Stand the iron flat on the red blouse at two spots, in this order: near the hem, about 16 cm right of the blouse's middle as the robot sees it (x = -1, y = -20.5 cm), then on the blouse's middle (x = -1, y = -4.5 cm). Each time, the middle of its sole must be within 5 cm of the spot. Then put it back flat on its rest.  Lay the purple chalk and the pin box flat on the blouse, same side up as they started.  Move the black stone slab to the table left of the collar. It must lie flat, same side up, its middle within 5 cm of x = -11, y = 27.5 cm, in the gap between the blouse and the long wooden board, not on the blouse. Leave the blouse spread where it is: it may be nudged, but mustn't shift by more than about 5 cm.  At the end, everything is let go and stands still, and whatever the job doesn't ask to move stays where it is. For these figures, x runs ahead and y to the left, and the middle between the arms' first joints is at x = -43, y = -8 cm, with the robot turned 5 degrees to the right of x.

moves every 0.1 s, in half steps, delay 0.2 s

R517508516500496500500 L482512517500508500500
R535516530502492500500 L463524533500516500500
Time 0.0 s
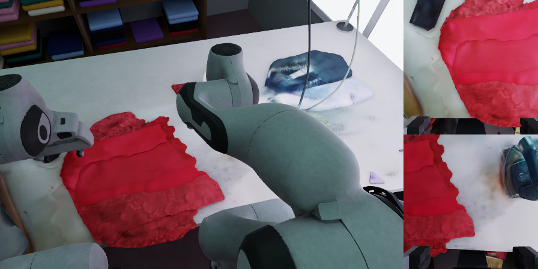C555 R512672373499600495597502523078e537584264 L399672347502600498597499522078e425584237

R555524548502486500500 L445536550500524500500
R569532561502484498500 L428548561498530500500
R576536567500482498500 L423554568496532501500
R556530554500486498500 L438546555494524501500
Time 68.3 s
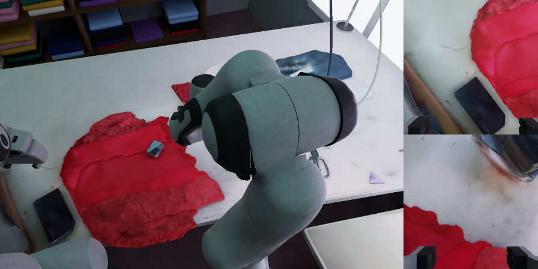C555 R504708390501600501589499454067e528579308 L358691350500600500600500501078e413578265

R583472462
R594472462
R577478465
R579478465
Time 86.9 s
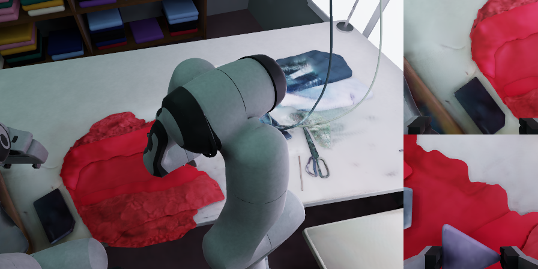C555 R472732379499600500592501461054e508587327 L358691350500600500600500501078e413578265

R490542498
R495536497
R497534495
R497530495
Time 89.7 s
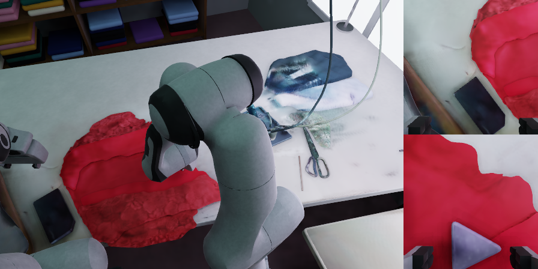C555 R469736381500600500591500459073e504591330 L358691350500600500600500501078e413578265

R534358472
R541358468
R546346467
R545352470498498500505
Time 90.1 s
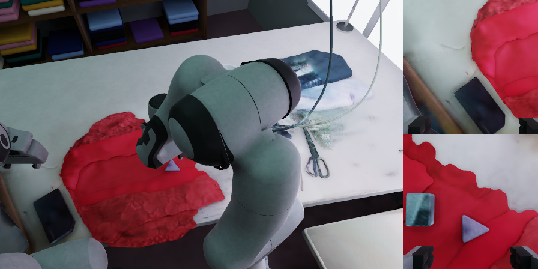C555 R470716381500600501591500458073e516582314 L358691350500600500600500501078e413578265

R545364470498498500505
R539410471
R532450474
R525482477
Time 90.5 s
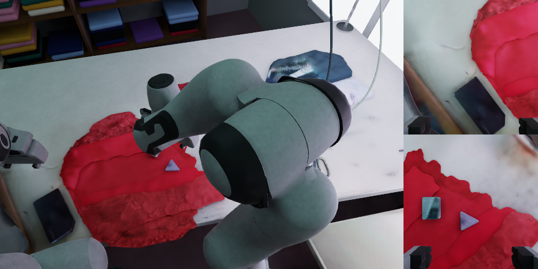C555 R473696379500600501590500457076e525578300 L358691350500600500600500501078e413578265

R522498480496494499500
R520502484496494499500
R517500485496494499500
R515496489
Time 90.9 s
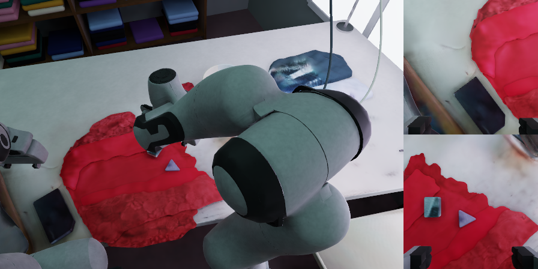C555 R474694378500600501591500457076e529577295 L358691350500600500600500501078e413578265

R510494492
R503492495
R499496496
R496498497
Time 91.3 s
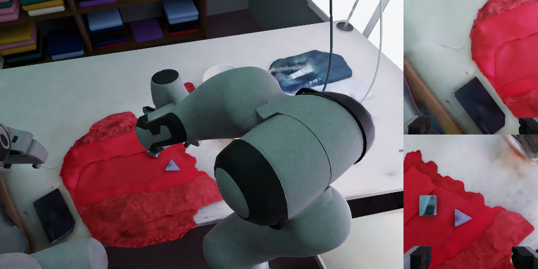C555 R476694377501600500591499459076e530577294 L358691350500600500600500501078e413578265

R496502497
R496502499
R496502499
R496502501
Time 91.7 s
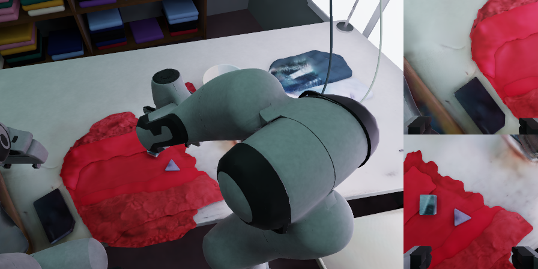C555 R476693376500600500591500459076e530577293 L358691350500600500600500501078e413578265

hold
hold
hold
hold
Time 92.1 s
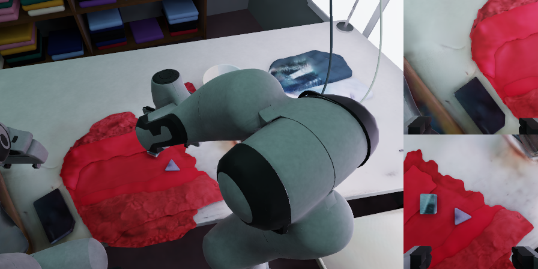C555 R476694376500600499591499459076e530577293 L358691350500600500600500501078e413578265

hold
hold
hold
hold
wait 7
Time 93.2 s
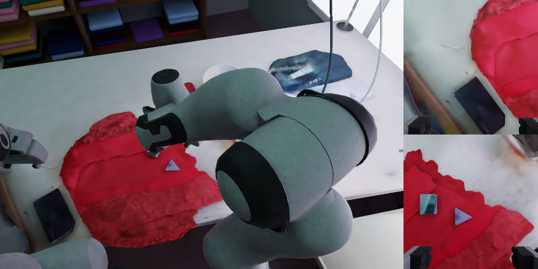C555 R476693377500600499591500459076e530577294 L358691350500600500600500501078e413578265

done
